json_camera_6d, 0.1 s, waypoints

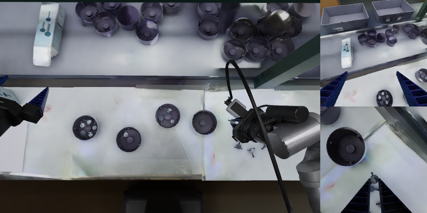R 259 55 792, -25 -7 97, 66 -74 12, 19. L -318 -53 533, 23 -67 70, 96 27 -6, 103. Camera 859, 0 -16 -99
{"right": {"position": [0.259, 0.055, 0.792], "rotation": [-0.708, -0.668, -0.231, 0.660, -0.741, 0.122], "gripper": 0.019}, "left": {"position": [-0.318, -0.053, 0.533], "rotation": [0.150, -0.691, -0.707, 0.961, 0.270, -0.060], "gripper": 0.103}}

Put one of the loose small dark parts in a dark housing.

{"right": {"position": [0.162, 0.052, 0.790], "rotation": [-0.716, -0.652, -0.248, 0.645, -0.755, 0.120], "gripper": 0.011}, "left": {"position": [-0.318, -0.053, 0.533], "rotation": [0.150, -0.691, -0.707, 0.961, 0.270, -0.060], "gripper": 0.103}}
